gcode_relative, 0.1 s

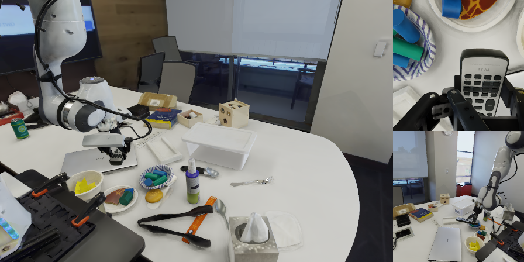R 416 59 148, 17 12 -98, -54 84 1, 49. Camera -55 -620 655, 75 47 -47, 52 -85 -3

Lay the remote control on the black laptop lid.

G91 G1 X2.1 Y26.7 Z0.1 A0.0 B-0.1 C2.7 S8.2
